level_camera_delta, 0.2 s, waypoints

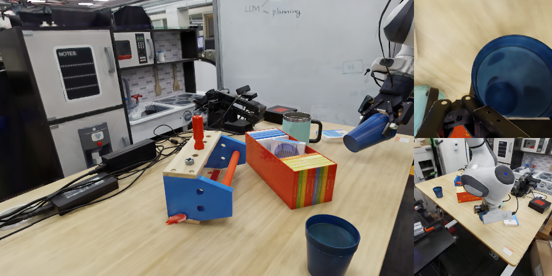R 476 276 716, -46 87 -19, 30 -5 -95, 77. Camera 360, -2 36 93, 100 5 0

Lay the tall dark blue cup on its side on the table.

R472531491497495526460
